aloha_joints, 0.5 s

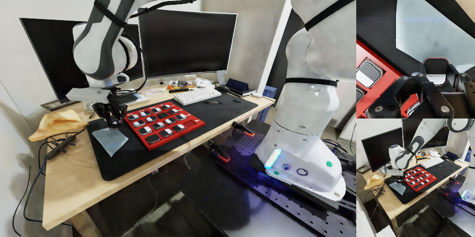R joints 37 32 -5 -111 3 142 84, 527 326 47, 0 0 -100, 82 57 0, 40. Camera -3 475 368, 61 -60 -52, -70 -72 1
[0.639, 0.552, -0.089, -1.938, 0.047, 2.478, 1.468, 0.46]

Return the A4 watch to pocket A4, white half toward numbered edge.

[0.634, 0.300, -0.149, -2.303, 0.062, 2.591, 1.580, 0.31]
